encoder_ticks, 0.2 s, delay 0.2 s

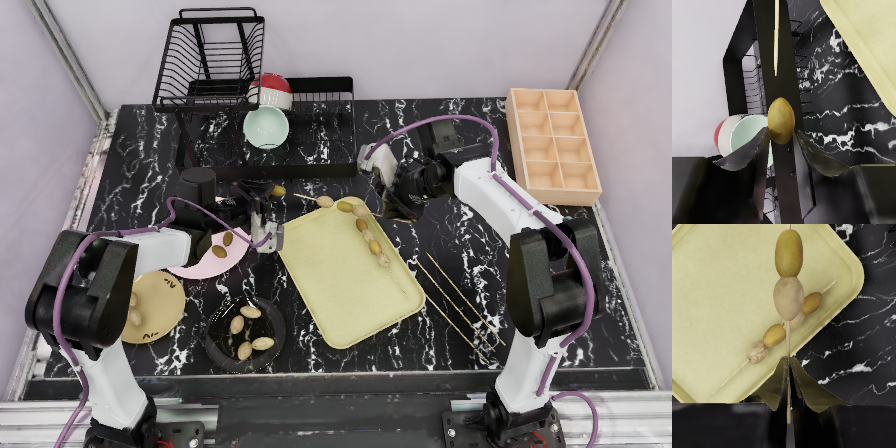R joints 13 105 80 -39 -36 -51, 383 -132 130, 21 66 -72, 95 -30 1, 2. L joints -17 107 53 27 38 90, 451 94 118, 50 -79 -36, -44 13 -89, 19. Camera -151 -25 956, 53 -1 -85, -4 -100 -1
2196,3239,2956,1601,1639,1471,2,1856,3267,2648,2351,2478,3074,19

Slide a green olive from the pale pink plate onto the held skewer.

2196,3239,2956,1601,1639,1471,0,1856,3274,2642,2382,2520,3102,17
